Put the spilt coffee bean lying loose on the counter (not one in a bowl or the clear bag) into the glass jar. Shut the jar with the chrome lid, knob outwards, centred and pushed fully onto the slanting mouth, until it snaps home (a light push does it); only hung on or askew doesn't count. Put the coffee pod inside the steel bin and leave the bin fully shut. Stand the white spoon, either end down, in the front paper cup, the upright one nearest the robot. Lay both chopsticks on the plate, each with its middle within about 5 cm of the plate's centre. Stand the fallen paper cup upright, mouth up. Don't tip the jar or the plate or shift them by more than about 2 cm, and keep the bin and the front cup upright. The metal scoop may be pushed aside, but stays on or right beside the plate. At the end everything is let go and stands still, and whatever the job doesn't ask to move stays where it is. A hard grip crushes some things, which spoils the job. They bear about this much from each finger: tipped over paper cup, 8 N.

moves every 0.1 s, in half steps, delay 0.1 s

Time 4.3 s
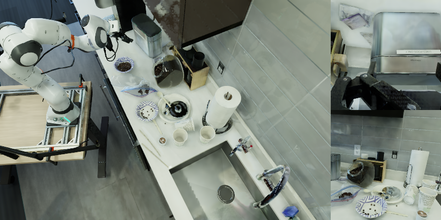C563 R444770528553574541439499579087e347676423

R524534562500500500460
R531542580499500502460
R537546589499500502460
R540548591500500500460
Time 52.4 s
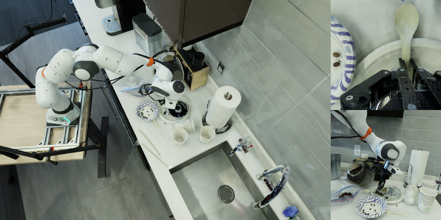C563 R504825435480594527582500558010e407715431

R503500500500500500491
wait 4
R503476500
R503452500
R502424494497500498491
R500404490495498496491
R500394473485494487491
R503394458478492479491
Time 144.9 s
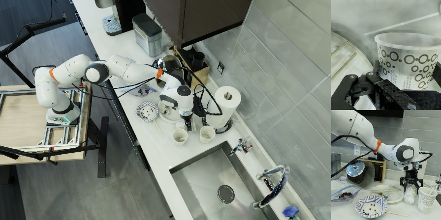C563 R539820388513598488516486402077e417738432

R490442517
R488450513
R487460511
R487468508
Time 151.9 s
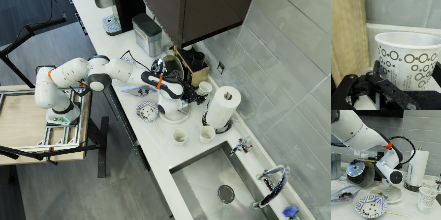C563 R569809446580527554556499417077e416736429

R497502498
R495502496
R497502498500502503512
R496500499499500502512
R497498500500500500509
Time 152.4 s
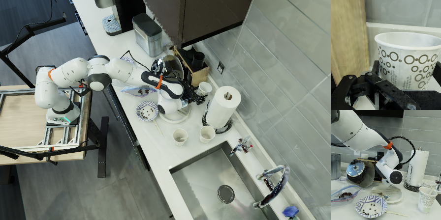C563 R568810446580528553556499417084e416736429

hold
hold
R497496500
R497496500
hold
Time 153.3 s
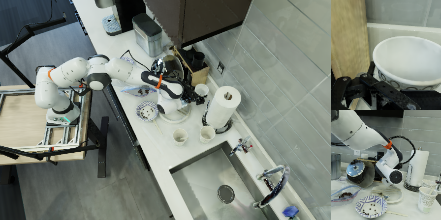C563 R568809446580528553556500417088e416735429

R470490480
R465486477
R460478476498498499500
R459474475497498500500
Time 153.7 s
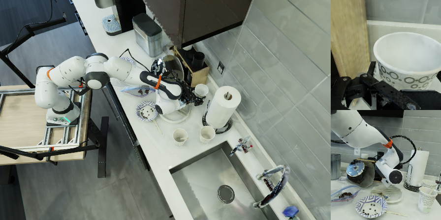C563 R565809444580529552555500416088e415732429

R451450472494498508500
R444430469488496516500
R444400472480494527500
R448374477476496537500
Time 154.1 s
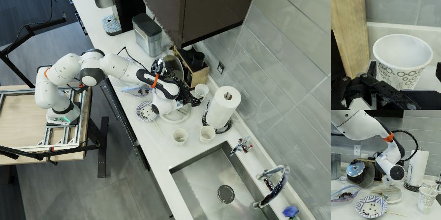C563 R559803439579534551555499416088e411722429

R458374487476498537500
R468386494478500533500
R477436498486500522500
R485480497491500516500
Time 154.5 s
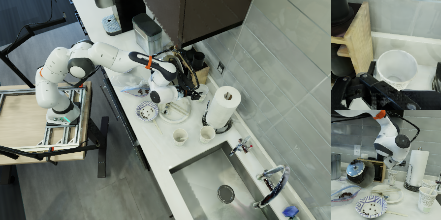C563 R554783436572551548556499417088e403709431

R492510494494500508500
R498522493495500506500
R501516496495500504500
R506508499495498504500
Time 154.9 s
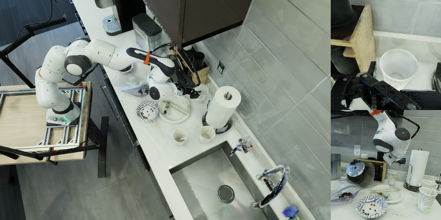C563 R552782436570555546555500417088e401706432

R507504500
R509502501
R510500503
R510498503
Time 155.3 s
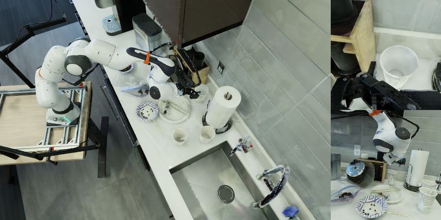C563 R552783436568557546556500417088e401706432

R510500500
R507502500
R504504498
hold
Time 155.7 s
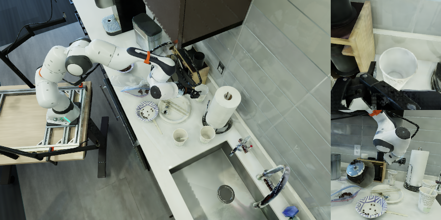C563 R553782436569556546556499417088e401707432

hold
hold
hold
hold
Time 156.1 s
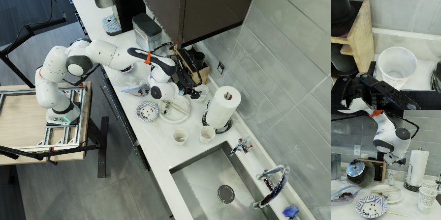C563 R553783436569557546556499417088e402708432

hold
hold
hold
hold
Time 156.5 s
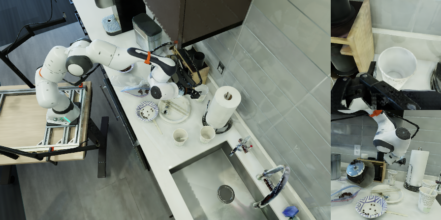C563 R553783436569557546556499417088e402708432

hold
hold
hold
hold
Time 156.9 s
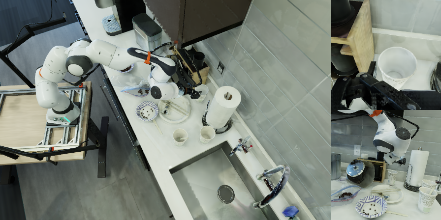C563 R553783436569557546556499417088e402708432

hold
hold
hold
hold
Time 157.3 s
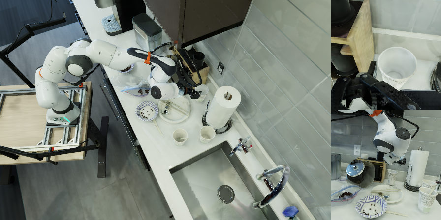C563 R553783436569557546556499417088e402708432

done
